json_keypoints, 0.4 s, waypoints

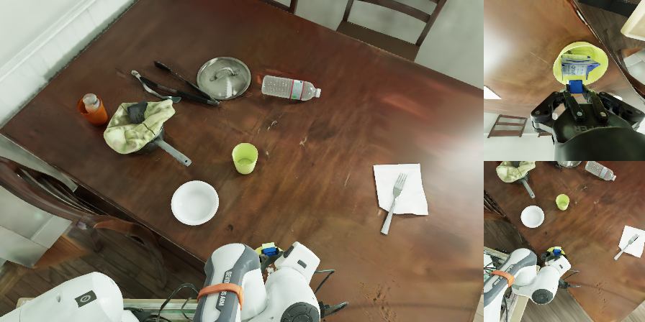R 383 197 77, -7 51 -86, -99 -15 -1, 32. Camera 317 -4 1011, -1 45 -89, 100 1 -1
{"arm": {"points": [391.1, 136.4, 179.8, 408.4, 201.3, 77.1, 357.2, 193.2, 76.5]}}

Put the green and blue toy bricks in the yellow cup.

{"arm": {"points": [380.3, 186.3, 265.2, 382.4, 238.7, 156.8, 362.2, 235.5, 156.8]}}
